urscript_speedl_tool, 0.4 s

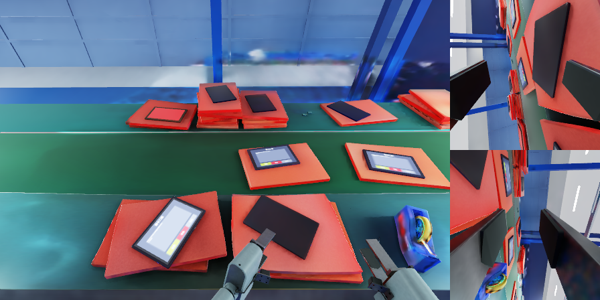R 401 596 279, -5 9 99, 0 -100 9, 39. L 114 622 301, 58 32 75, -17 95 -27, 87. Base. Camera 807, 0 64 77, 100 1 0

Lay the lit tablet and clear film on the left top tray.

speedl(in_tool([0.000, 0.000, 0.000, 0.00, 0.00, 0.00]), a=5) # right
rq_move(145) # right
speedl(in_tool([0.005, 0.010, -0.015, -0.02, 0.01, 0.01]), a=5) # left
rq_move(0) # left
set_base([0.000, 0.000, 0.000])
